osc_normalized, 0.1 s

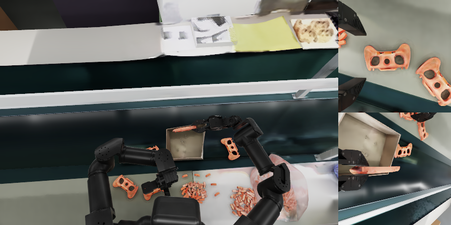R 560 -109 164, 6 73 -68, 94 19 30, 18. L 237 47 67, -1 0 -100, 92 39 -1, 98. Camera 61 22 1287, 46 2 -89, 7 -100 1

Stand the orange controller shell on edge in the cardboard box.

[0.008, -0.007, -0.075, -0.009, 0.012, -0.001, 1.00, 0.004, -0.003, -0.036, 0.000, -0.005, -0.002, -0.81]
